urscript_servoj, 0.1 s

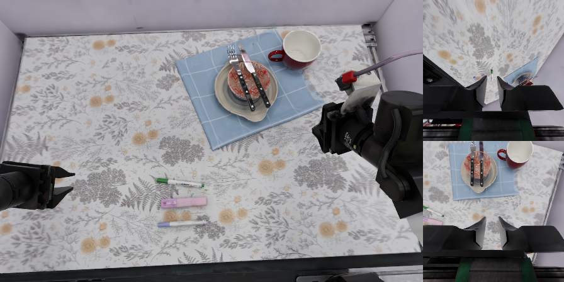R joints 5 73 64 -32 -9 -7, 351 -251 199, 72 21 -66, 27 -96 -1, 30. L joints 8 72 68 -67 3 -74, 260 299 173, 33 0 -94, 93 -15 33, 26. Camera 146 1 746, 32 -2 -95, -4 -100 0
servoj([0.0786, 1.2825, 1.1116, -0.5602, -0.1572, -0.1151]) # right
rq_move(173) # right
servoj([0.1358, 1.2648, 1.1806, -1.1609, 0.0461, -1.2886]) # left
rq_move(184) # left

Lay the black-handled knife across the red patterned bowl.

halt
